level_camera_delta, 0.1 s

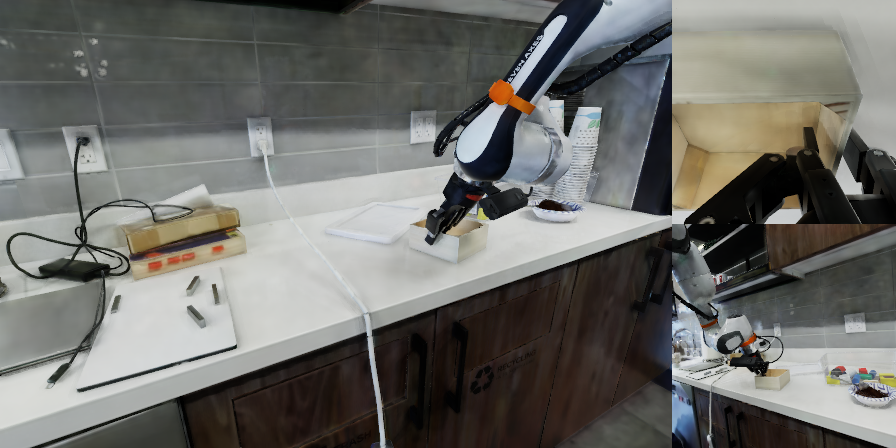R 217 282 719, -30 89 34, -77 -1 -64, 26. Camera 327, -1 32 95, 100 3 0

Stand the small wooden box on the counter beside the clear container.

R504488494500500500524
